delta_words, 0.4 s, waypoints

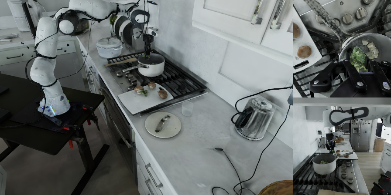R -2 548 1196, -11 99 2, -11 -3 99, 31. Camera 744, 0 61 80, 100 0 0

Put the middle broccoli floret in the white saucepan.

R right 10 down 10 away 50 tipnear 1 cw 15 tipleft 2 close 31
